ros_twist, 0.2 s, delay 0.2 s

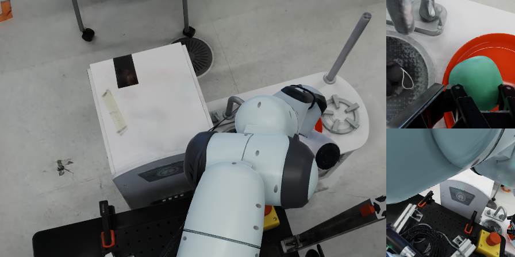R 560 -389 -320, 59 4 -81, 28 -95 16, 36. Camera 101 -22 910, 38 -7 -92, -19 -98 0

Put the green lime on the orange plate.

twist: {linear: {x: 0.000, y: -0.002, z: 0.001}, angular: {x: -0.03, y: 0.01, z: -0.01}}
gripper: {position: 0.000}
